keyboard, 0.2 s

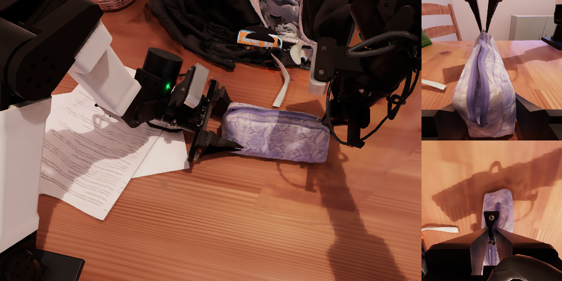R 191 527 341, -25 97 5, -21 0 -98, 8. L 59 595 356, 94 25 -23, -24 0 -97, 55. Camera 625, 0 87 50, 100 0 0

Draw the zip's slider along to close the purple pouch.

R> a14 r2 w4 l1 x5 L> x41
